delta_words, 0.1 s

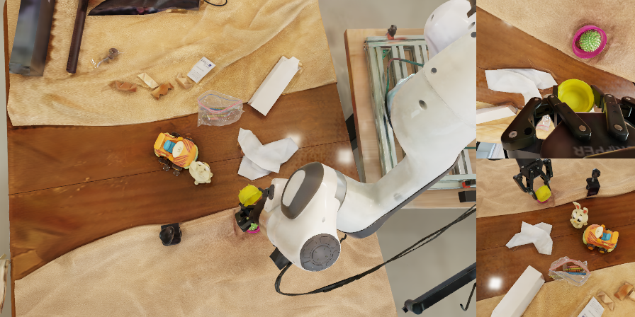R 33 866 80, -28 90 33, -78 -1 -62, 59. Camera 974, 0 98 21, 100 0 0

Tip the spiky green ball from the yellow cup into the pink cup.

R right 24 up 5 away 28 tipnear 9 cw 3 tipright 4 close 40
